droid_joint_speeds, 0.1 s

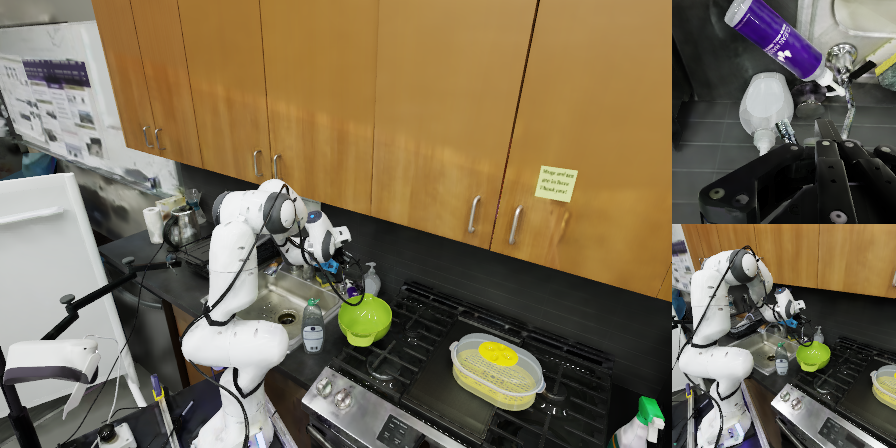R joints 53 16 -22 -127 -12 174 25, 580 347 336, 51 18 -84, -33 94 0, 0. Camera -210 -722 1145, 52 74 -42, 82 -58 0

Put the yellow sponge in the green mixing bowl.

[0.12, -0.05, 0.04, -0.02, -0.12, -0.14, -0.15, 1.00]
